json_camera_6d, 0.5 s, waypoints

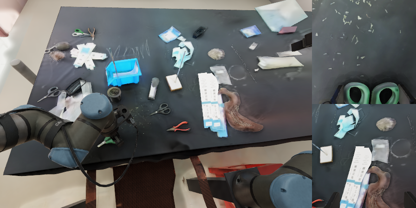R 421 -160 386, -17 0 99, 98 -12 16, 88. L -193 148 639, -8 47 88, 64 70 -32, 76. Camera 656, 8 -47 -88
{"right": {"position": [0.421, -0.160, 0.386], "rotation": [-0.116, -0.993, -0.020, 0.979, -0.118, 0.165], "gripper": 0.088}, "left": {"position": [-0.193, 0.148, 0.639], "rotation": [0.765, -0.537, 0.356, 0.639, 0.701, -0.316], "gripper": 0.076}}

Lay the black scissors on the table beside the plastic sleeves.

{"right": {"position": [0.421, -0.160, 0.386], "rotation": [-0.116, -0.993, -0.020, 0.979, -0.118, 0.165], "gripper": 0.088}, "left": {"position": [-0.194, 0.148, 0.637], "rotation": [0.765, -0.537, 0.357, 0.639, 0.701, -0.316], "gripper": 0.088}}
